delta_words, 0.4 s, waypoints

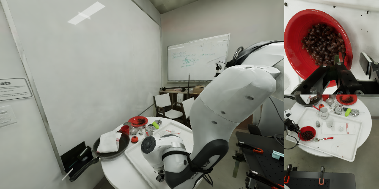R 105 595 439, 30 89 33, -59 45 -67, 31. Camera 654, -2 24 97, 100 7 0

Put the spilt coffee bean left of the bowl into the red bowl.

R right 23 up 54 away 1 tipnear 3 cw 2 tipleft 4 close 1
